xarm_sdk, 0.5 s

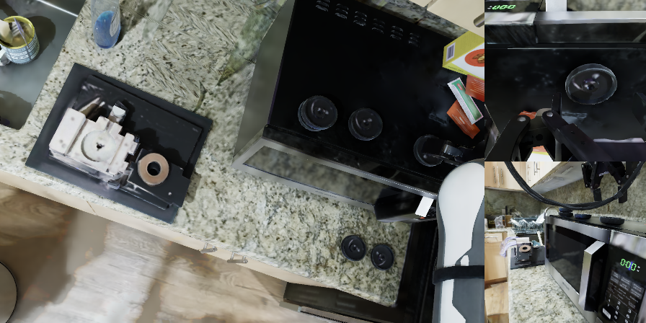R 612 -334 351, 34 -11 -94, 30 95 0, 72. Camera 452 208 1006, 21 -25 -95, -5 -97 24
arm.set_servo_cartesian([612.0, -333.7, 351.4, -179.7, 20.7, 162.6])
arm.set_gripper_position(701)

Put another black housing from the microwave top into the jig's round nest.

arm.set_servo_cartesian([617.5, -336.4, 351.8, -179.8, 20.0, 162.6])
arm.set_gripper_position(699)
